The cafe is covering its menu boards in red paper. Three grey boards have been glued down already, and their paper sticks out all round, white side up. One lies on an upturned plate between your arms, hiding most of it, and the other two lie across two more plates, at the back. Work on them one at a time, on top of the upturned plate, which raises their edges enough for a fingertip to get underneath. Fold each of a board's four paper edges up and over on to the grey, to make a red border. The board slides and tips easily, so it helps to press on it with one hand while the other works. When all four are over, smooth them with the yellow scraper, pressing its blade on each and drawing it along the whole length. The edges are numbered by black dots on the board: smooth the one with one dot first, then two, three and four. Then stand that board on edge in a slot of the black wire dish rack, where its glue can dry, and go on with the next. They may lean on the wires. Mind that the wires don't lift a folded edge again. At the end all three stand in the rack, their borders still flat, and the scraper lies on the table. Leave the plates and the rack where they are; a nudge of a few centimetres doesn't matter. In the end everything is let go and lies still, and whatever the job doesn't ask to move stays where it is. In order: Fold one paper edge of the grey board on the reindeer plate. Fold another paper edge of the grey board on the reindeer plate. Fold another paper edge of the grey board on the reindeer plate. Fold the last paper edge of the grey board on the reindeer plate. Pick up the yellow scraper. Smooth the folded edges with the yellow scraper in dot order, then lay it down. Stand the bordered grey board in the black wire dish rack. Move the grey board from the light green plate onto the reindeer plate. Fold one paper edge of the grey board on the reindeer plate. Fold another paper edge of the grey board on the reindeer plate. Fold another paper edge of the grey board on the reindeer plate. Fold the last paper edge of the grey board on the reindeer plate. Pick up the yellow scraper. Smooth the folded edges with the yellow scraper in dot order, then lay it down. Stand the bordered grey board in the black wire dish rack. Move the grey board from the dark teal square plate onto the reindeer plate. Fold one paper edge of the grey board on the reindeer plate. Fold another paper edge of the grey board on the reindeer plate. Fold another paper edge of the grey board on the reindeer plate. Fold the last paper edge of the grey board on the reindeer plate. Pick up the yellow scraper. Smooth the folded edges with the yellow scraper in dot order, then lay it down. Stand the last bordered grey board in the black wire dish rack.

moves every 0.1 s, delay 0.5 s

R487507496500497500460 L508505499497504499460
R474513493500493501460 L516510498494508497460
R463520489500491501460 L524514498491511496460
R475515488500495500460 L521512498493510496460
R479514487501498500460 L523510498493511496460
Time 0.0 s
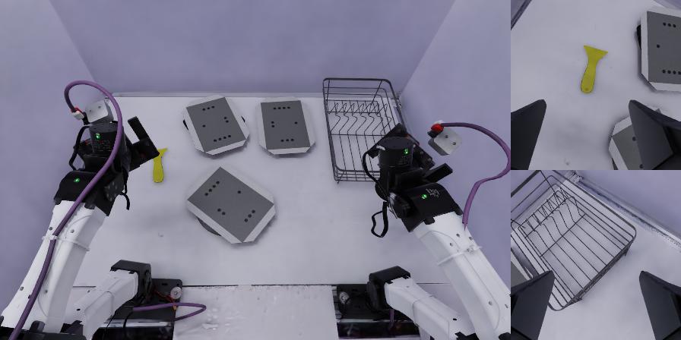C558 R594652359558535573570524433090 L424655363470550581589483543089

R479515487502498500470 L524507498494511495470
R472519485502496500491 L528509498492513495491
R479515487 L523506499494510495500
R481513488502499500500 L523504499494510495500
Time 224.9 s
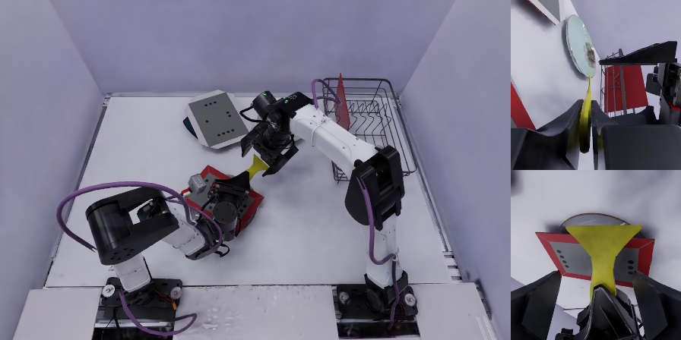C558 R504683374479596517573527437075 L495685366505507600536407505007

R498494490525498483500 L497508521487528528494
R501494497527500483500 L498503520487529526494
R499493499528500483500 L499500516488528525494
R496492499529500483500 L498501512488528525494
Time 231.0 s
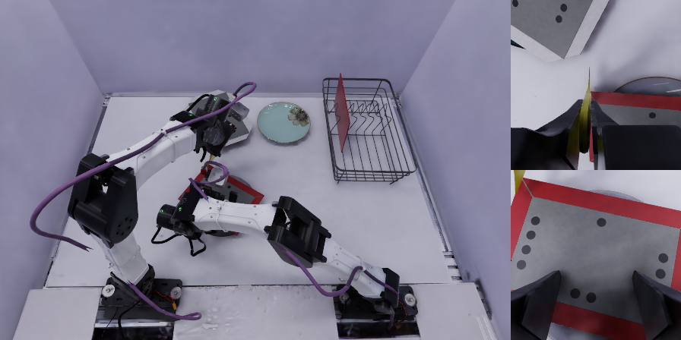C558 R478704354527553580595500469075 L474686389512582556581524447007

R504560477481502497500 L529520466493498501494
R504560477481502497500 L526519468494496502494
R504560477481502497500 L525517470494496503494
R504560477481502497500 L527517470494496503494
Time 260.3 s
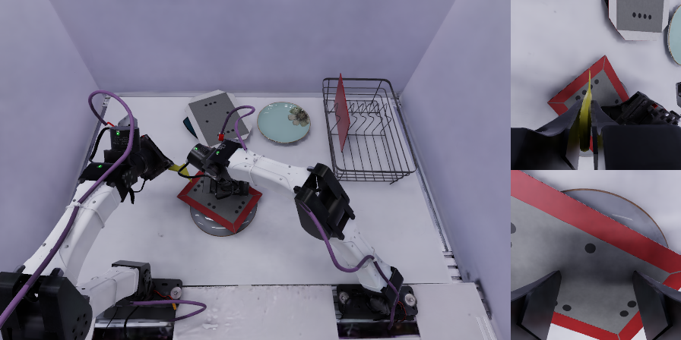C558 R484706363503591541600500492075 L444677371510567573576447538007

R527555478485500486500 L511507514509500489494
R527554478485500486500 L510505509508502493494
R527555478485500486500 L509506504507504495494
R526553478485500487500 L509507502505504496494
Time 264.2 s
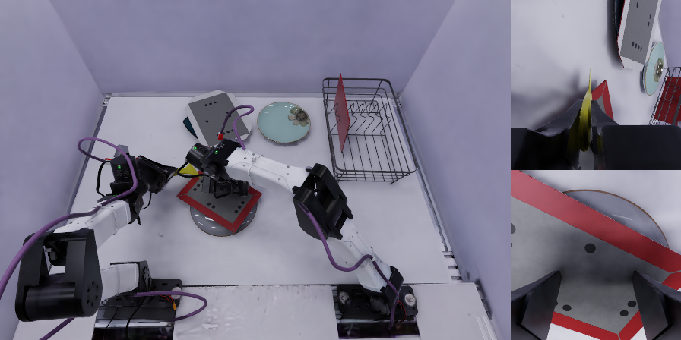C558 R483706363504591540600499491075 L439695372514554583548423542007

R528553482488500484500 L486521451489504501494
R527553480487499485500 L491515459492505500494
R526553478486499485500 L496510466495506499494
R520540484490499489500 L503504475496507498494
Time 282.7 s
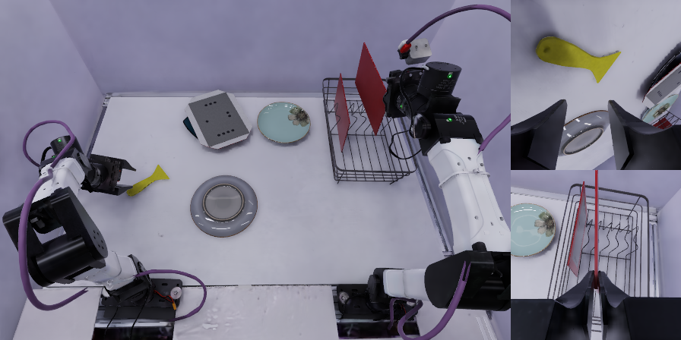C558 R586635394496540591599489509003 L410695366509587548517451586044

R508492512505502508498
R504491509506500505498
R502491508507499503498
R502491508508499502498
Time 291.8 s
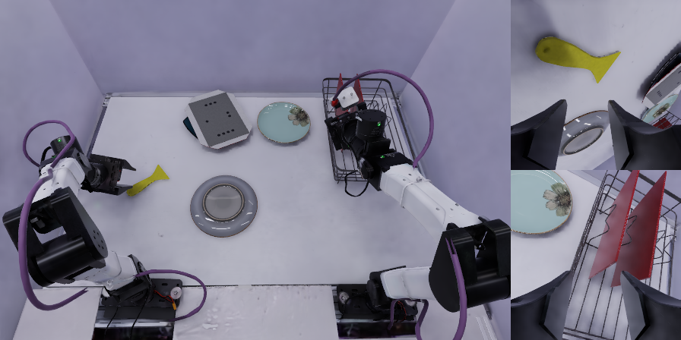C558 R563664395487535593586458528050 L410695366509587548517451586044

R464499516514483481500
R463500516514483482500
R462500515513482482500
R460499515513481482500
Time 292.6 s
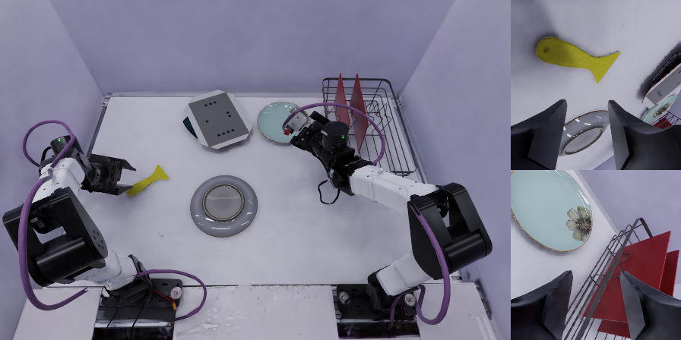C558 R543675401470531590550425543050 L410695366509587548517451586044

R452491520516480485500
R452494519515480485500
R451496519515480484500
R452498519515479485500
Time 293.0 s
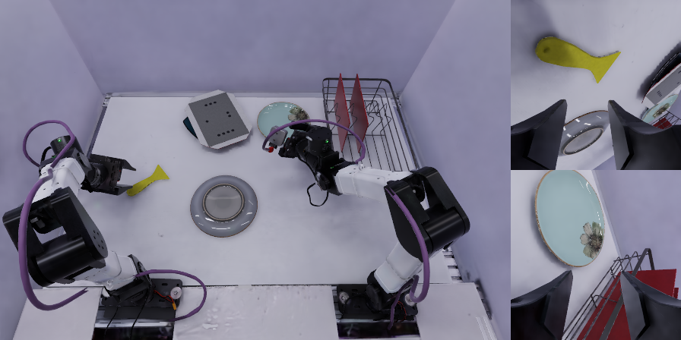C558 R533682404460534585525415546050 L410695366509587548517451586044

R452500519514479485500
R459505516513482488500
R465510513511485490500
R475515508509490495500
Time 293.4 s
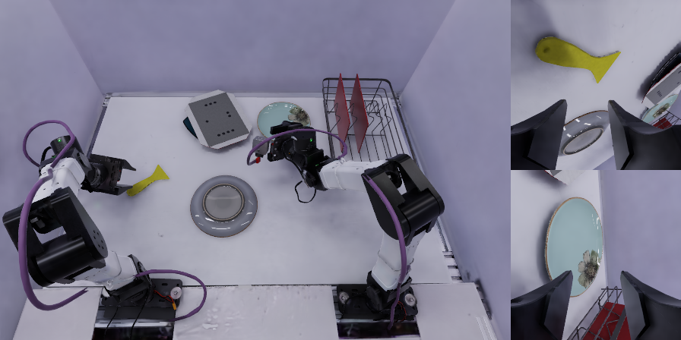C558 R521687408450536579501409542050 L410695366509587548517451586044

R482513507507493499500
R486507507507496502500
R488495507507497504500
R489491507507498505500
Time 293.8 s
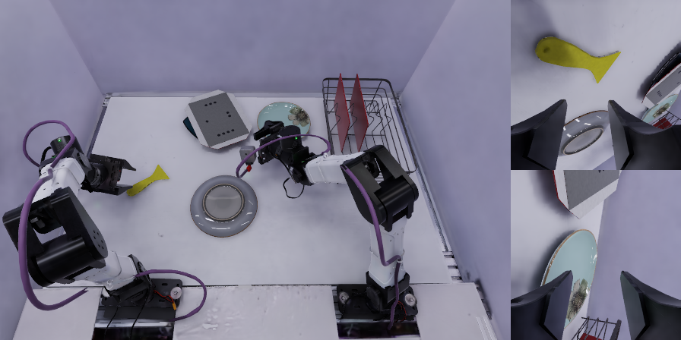C558 R511693412444538573482408534050 L410695366509587548517451586044

R489491506507498505500
R490494505506498505500
R491498504505498504500
R491498504504498504500
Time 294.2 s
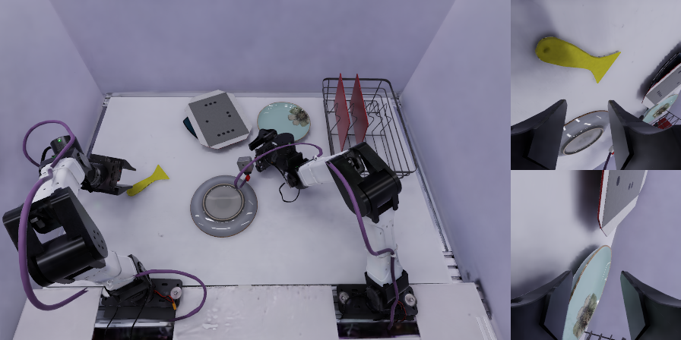C558 R508703412442541570474409532050 L410695366509587548517451586044

R491497503504498504500
R491497503504498504500
R491496503504498504500
R491494503504498504500
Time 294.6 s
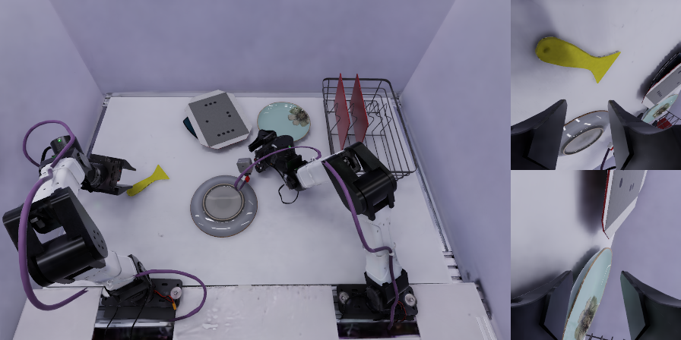C558 R508705412442539571475408530050 L410695366509587548517451586044

R492493503504498504500
R492493502503498503500
R492493502503498503500
R492493501502498503500
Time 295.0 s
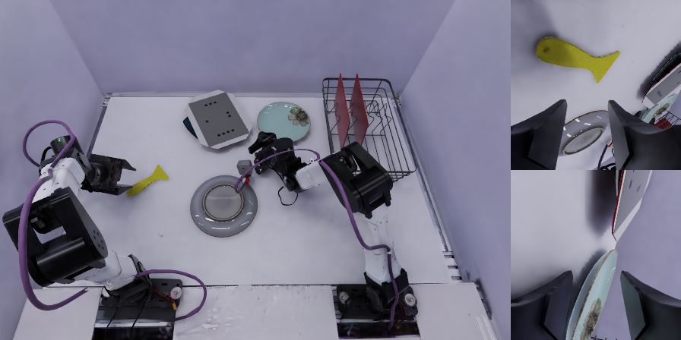C558 R508707413442538572475408529050 L410695366509587548517451586044

R492493501502498503500
R493493502502498503500
R494493502502499503500
R496494503
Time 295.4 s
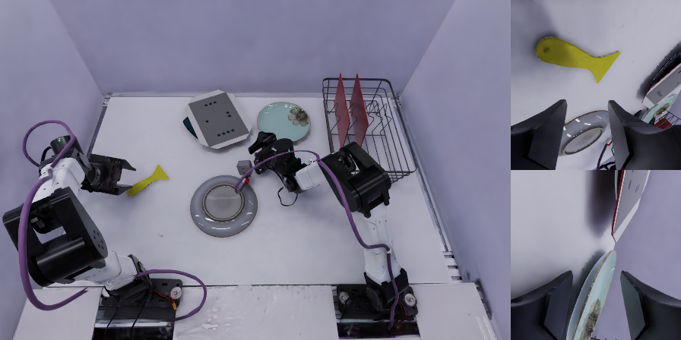C558 R507707413441537572475407528050 L410695366509587548517451586044

R498494503
R499495502
R500498501
hold
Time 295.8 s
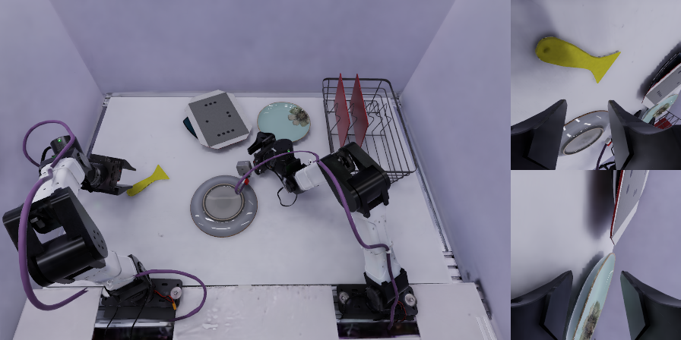C558 R506707413440536571476407527050 L410695366509587548517451586044

hold
R494499507
R488499514
R483500520
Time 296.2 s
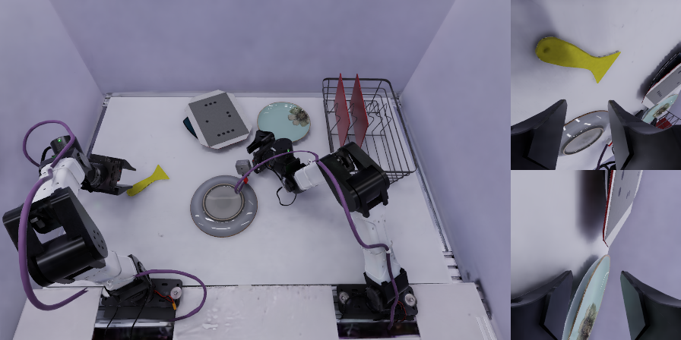C558 R505706413439534572477406525050 L410695366509587548517451586044

R483506520
R491513511496501497500
R494515509495501496500
R495516508495501496500
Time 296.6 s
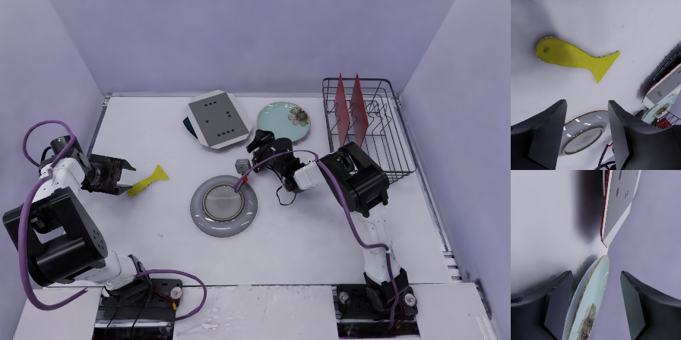C558 R504705415439533572478405525050 L410695366509587548517451586044

R493513510496501496500
R496512507496501497500
R498512504496501496500
R498512503496501497500
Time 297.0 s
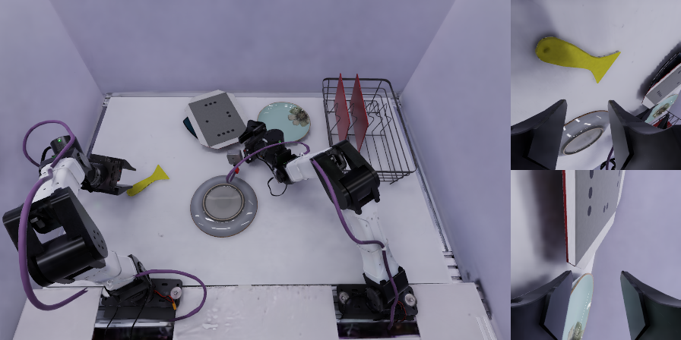C558 R497702421437529572480404522050 L410695366509587548517451586044

R497510505496502497500
R497511505497502497500
R497510505497502497500
R498510506497502497500
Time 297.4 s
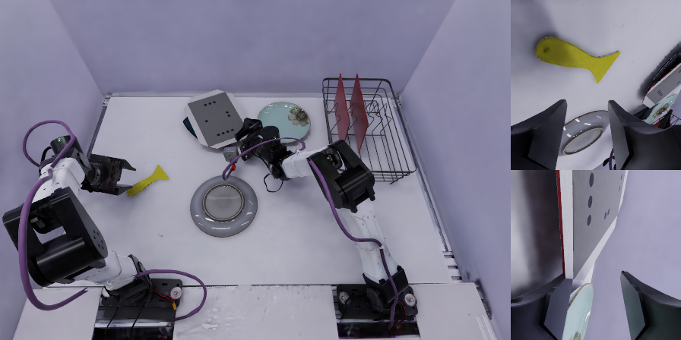C558 R495703424437530572480405522050 L410695366509587548517451586044

R501510504497502497500
R503509502497502497500
R505509500497502497500
R505509500497502497500
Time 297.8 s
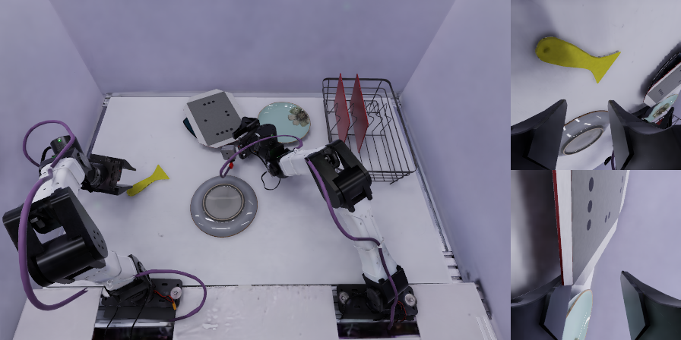C558 R492703426437530571480405523050 L410695366509587548517451586044

R505509500497502497500
R505509500497502497500
R505507500498502497500
R504505500
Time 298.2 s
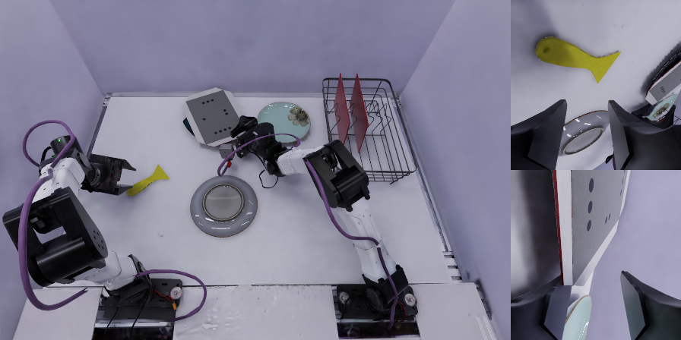C558 R491703427437531571480405523050 L410695366509587548517451586044

R502503501
hold
hold
hold
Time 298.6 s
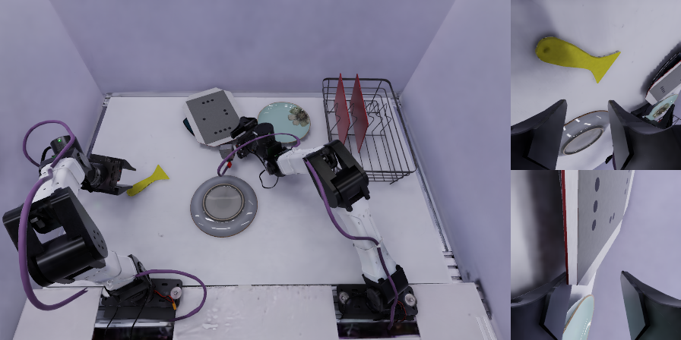C558 R492704427437533571479405525050 L410695366509587548517451586044

hold
R497500498
R495499497500498500500
R492499495
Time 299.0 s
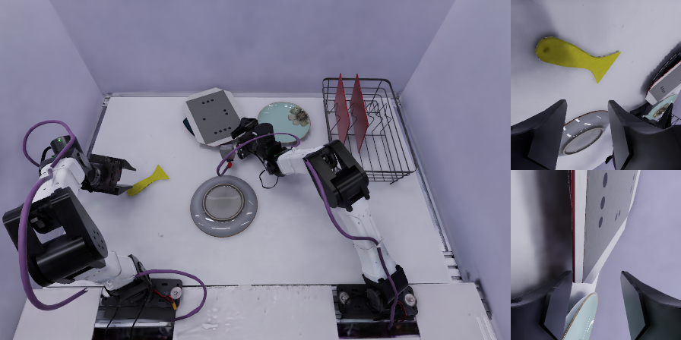C558 R492706427439534571478406526050 L410695366509587548517451586044

R493499496
R494499496
R496499498
R498499499
R498499499
R498499499
R498499499
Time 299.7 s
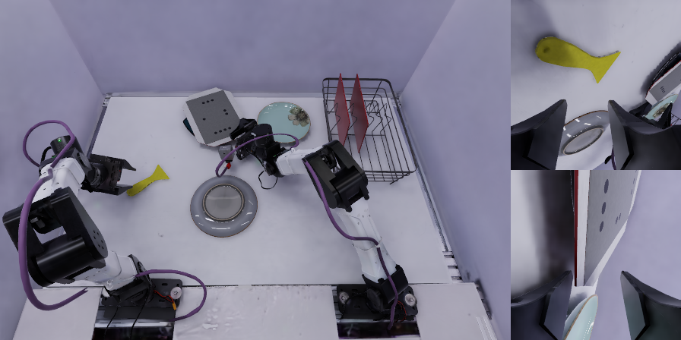C558 R491706426438535571477406526050 L410695366509587548517451586044

R498499499
R499499499
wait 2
R500498500501500500460
R500498500501500500460
R500497500501500501462
R500496500502500501489
R501491499506500505493
R502487498509500508493
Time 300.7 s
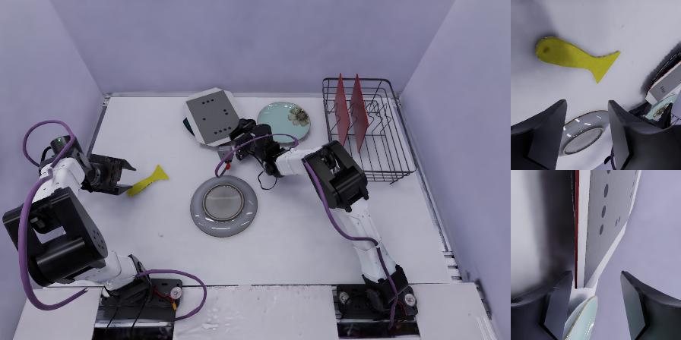C558 R491706426438535571477406526044 L410695366509587548517451586044

R504481496512500510494
R507479493512500511495
R509471490509500509500
R511460488506500508500
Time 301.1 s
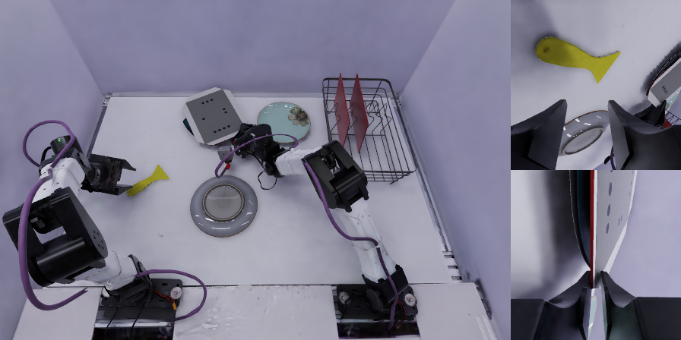C558 R490705426438533571478406524008 L410695366509587548517451586044

R509462491504500506500
R506463495503500505498
R504470499503500505498
R504478499502500505498
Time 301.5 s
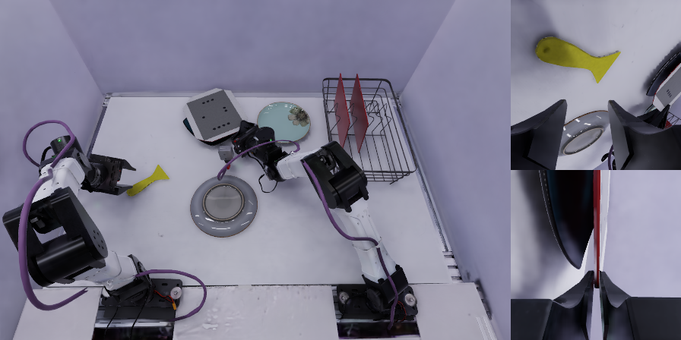C558 R491700425436520574485402514004 L410695366509587548517451586044

R504476499503500505498
R504475500503500505498
R503476500503500505498
R500477500504500505498
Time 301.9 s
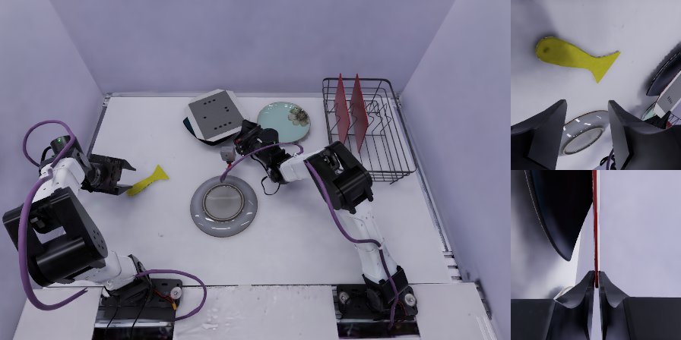C558 R492697423436519574486402513003 L410695366509587548517451586044

R500480501504500504498
R501486502504500503498
R501492502503500502498
R501497501
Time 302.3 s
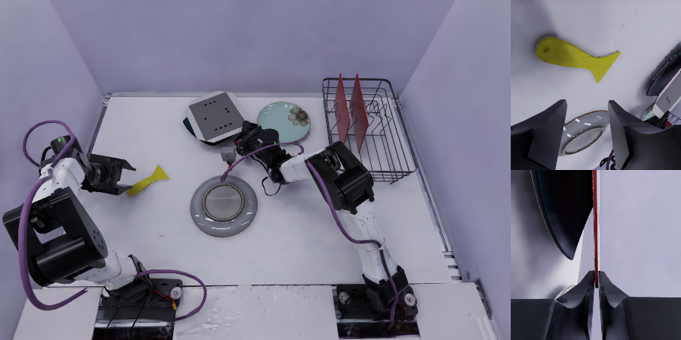C558 R493696422435519574486402514003 L410695366509587548517451586044

R502500501
R502501501
R502502501
R501502501
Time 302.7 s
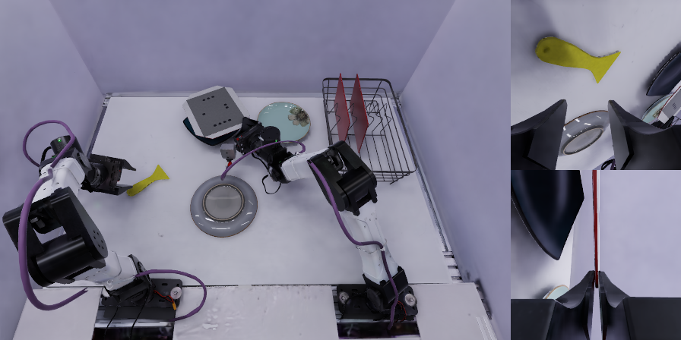C558 R492691422434515574490401511003 L410695366509587548517451586044

R501502501
R501502501
R501503501
R501503501
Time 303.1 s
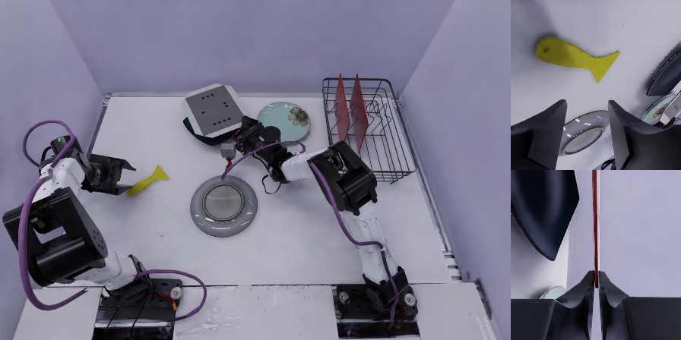C558 R492690422434514574491401510003 L410695366509587548517451586044

R501503501
R501502501
R500502501
R500502500
R500502500
R500502500
R503501486500496500498
R507501471501491501498
R509499459502488501498
R508487455504485503498
R504473456507484505498
R502471456508483506498
R503473455508482505498
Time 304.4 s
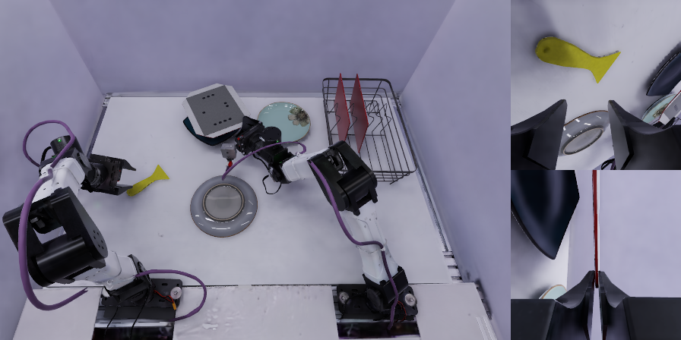C558 R494693419433515573490401512003 L410695366509587548517451586044

R503478453507482504498
R505482453505482503498
R504483452505482502498
R504483452504481501498
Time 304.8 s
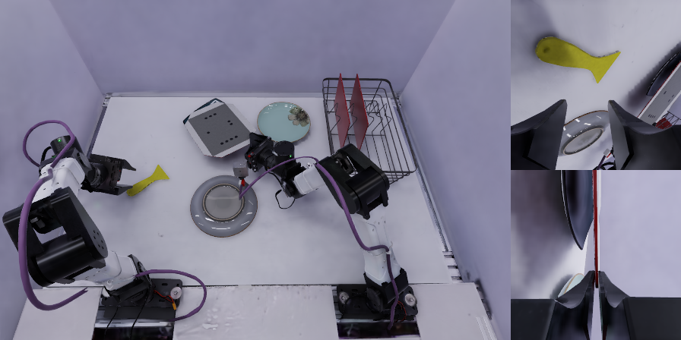C558 R499695407426517565489401513003 L410695366509587548517451586044

R504485452504482500498
R503488450503481499498
R503491449502481498498
R503495449501482497498
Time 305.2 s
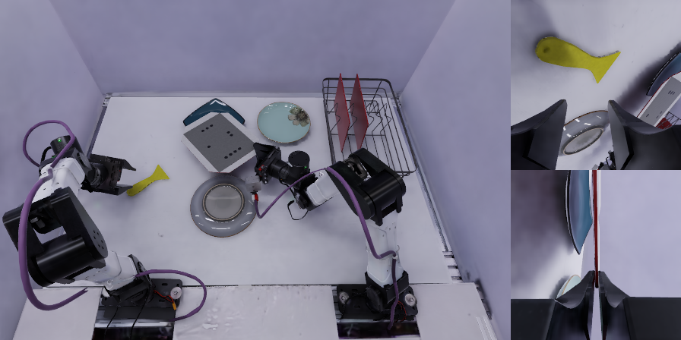C558 R502692392416513552491401509003 L410695366509587548517451586044

R503500448500481496498
R502506449498480495498
R501512456497482494498
R501525466495487494498
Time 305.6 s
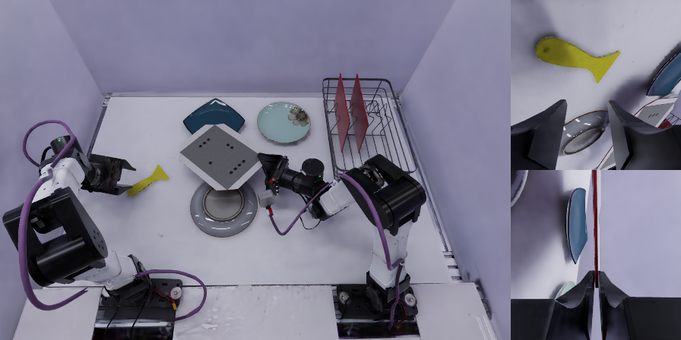C558 R505687378409511539490401505003 L410695366509587548517451586044

R500533474494491495498
R500537480494494495498
R500536485495496496498
R499532489496497497498
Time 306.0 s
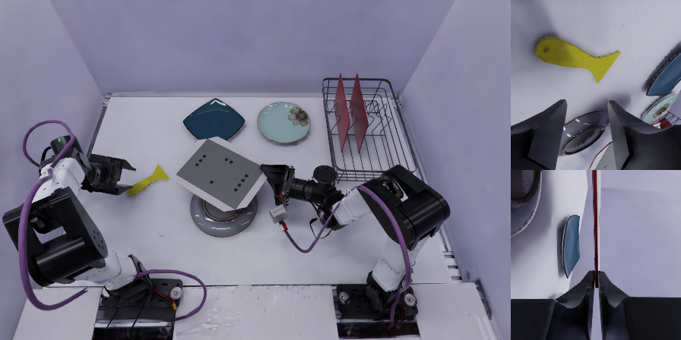C558 R507683365404510525489401499003 L410695366509587548517451586044

R498527491497497498498
R498524492497497498498
R498523491497497498498
R498523491497497498498
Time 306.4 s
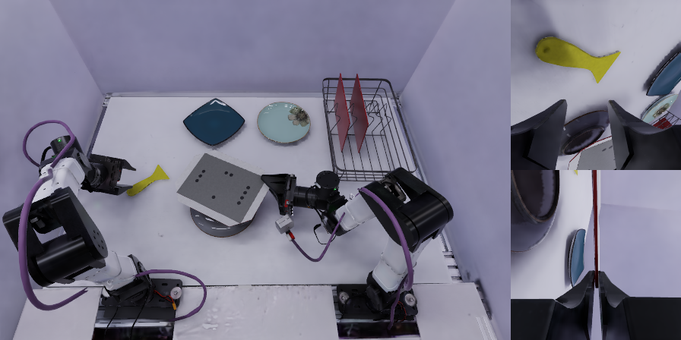C558 R508688361403513520486401500003 L410695366509587548517451586044

R498524491496497497498
R498524491496497497498
R498520491496497497498
R498517491496497497498
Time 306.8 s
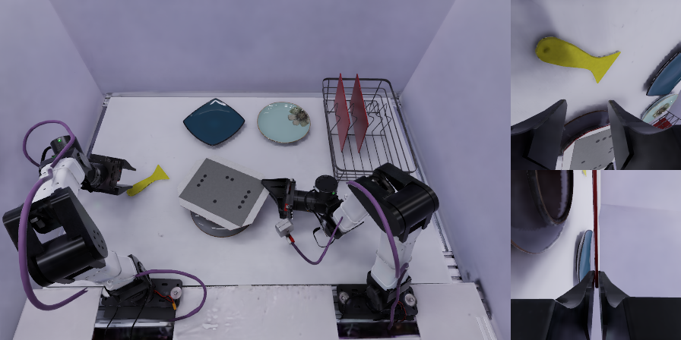C558 R508692361403513520486401500003 L410695366509587548517451586044

R498517491495497497498
R498517491495497497498
R498516491495497497498
R498515491495497497498
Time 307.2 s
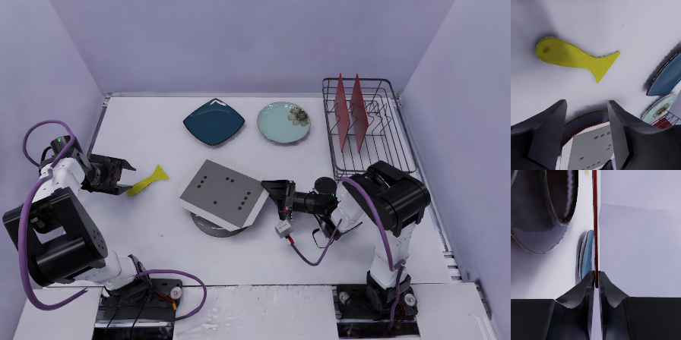C558 R508694361403513520487401499003 L410695366509587548517451586044

R499513493496498498498
R499510494497498498498
R499508496497499499498
R499503497
R499501498
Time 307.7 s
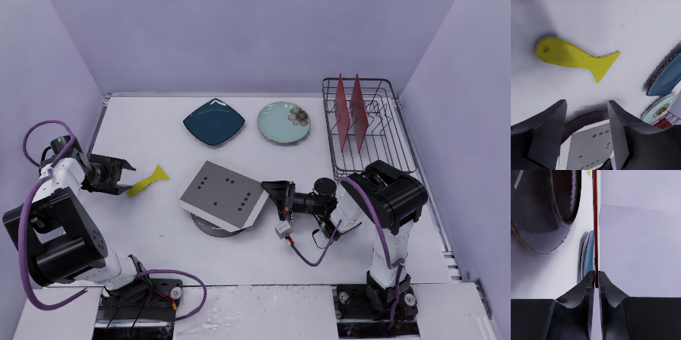C558 R508696360403514519486401500003 L410695366509587548517451586044

hold
hold
hold
hold
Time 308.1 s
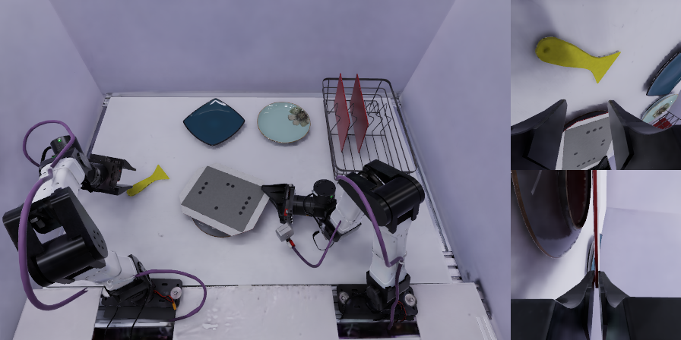C558 R508698359403516518484401502003 L410695366509587548517451586044

R500501501500500500540
R500502501500500499540
R500507501499500497540
R500511501499500495511
R499515502498501494506
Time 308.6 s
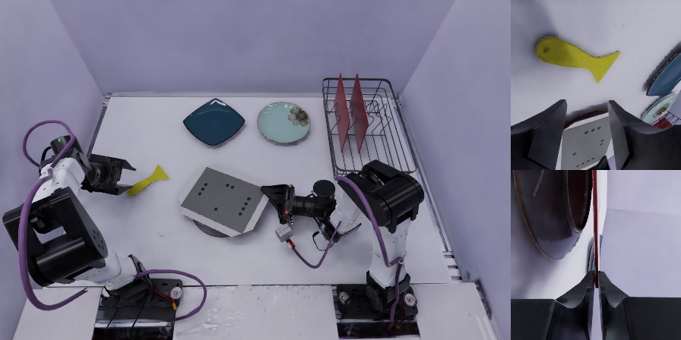C558 R508698358403516517484401502003 L410695366509587548517451586044

R499513502499501494500
R499513503499501494500
R500513505499502494500
R500514507500502493500
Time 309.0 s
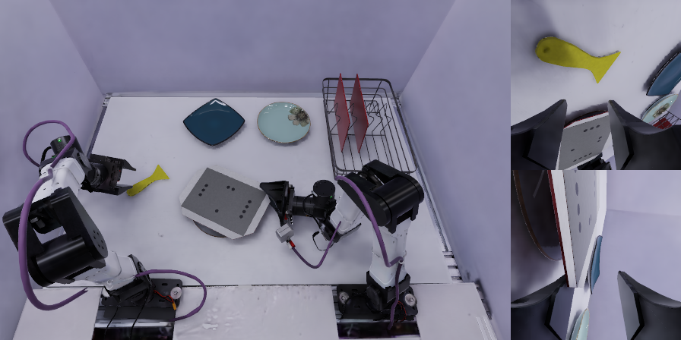C558 R508699358403516517484401503049 L410695366509587548517451586044

R500514508500502493500
R500511508500502494500
R501510507500503495500
R501508506500503496500
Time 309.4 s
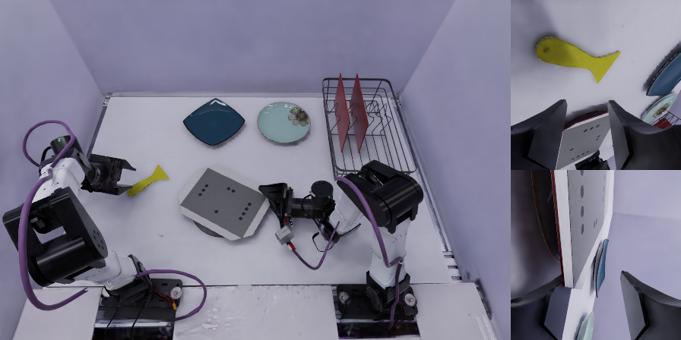C558 R507702357403520515480402504050 L410695366509587548517451586044

R501507506500503496500
R501506506500503497500
R501507506499503497500
R501505506500502497500
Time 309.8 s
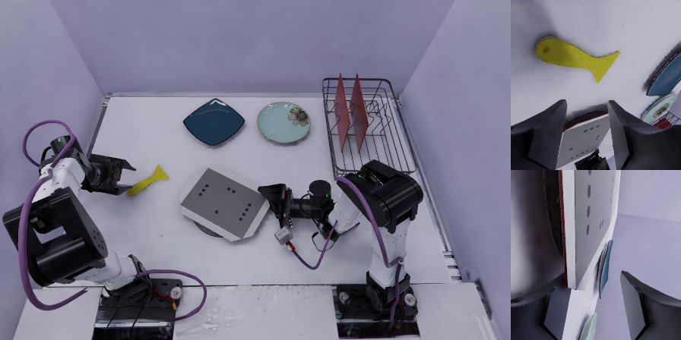C558 R507704357404523515477403504050 L410695366509587548517451586044

R501504504
R501503502
hold
hold
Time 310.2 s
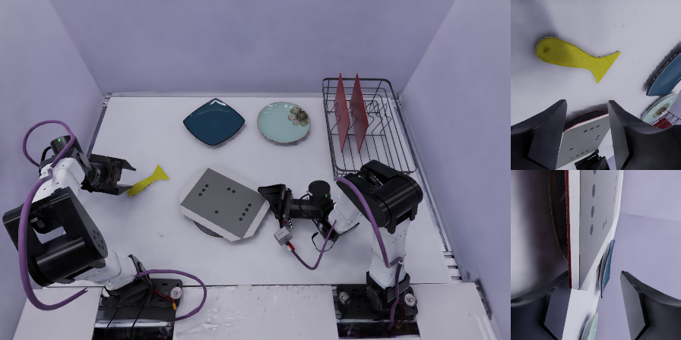C558 R507704357404524516476403504050 L410695366509587548517451586044

hold
R500498501
R500498501
R500498501
